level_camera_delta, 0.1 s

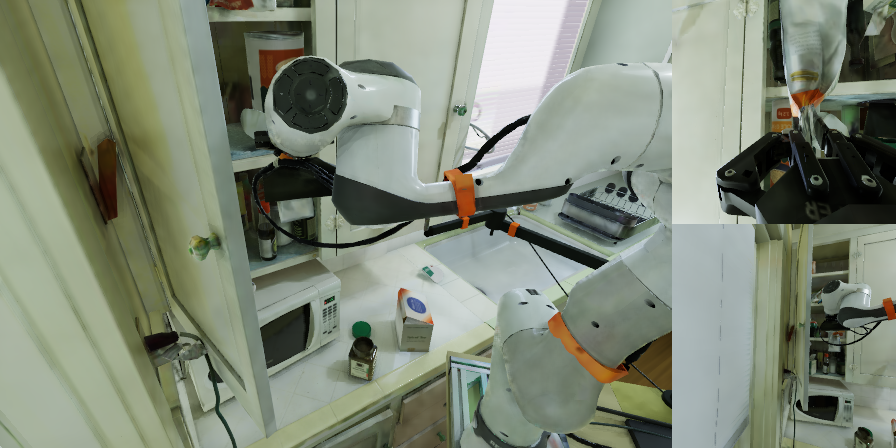R -82 210 645, -17 43 89, -98 0 -18, 19. Camera 940, 0 51 86, 100 0 0

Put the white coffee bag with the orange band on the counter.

R558589501502519500481
